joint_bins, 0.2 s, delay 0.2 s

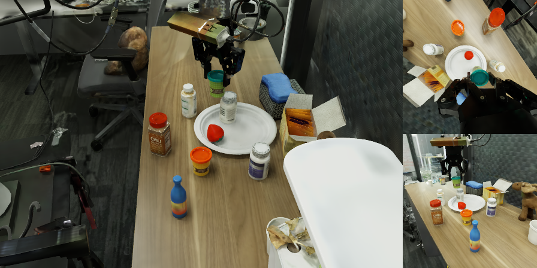R joints -4 15 10 -100 -5 115 -30, 629 46 157, 0 -3 -100, -60 80 -2, 51. Camera 428 -697 635, 16 74 -65, 98 -22 -1

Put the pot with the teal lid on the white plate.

128 129 128 127 128 130 127 35
